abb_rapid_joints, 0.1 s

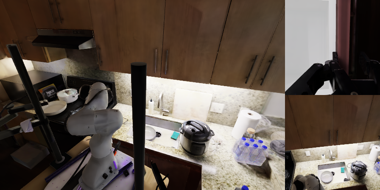R joints 41 79 23 -94 -55 146 3, 180 453 120, -8 -21 -97, -98 -15 11, 42. Camera -332 -444 1182, 77 43 -48, 49 -87 0
MoveAbsJ [40.6,78.6,22.8,-94.1,-55.2,146.0,3.1], vmax, fine, tool0;
g_MoveTo 42.1;

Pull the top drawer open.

MoveAbsJ [39.7,78.9,23.0,-94.4,-53.8,145.5,1.6], vmax, fine, tool0;
g_MoveTo 42.3;
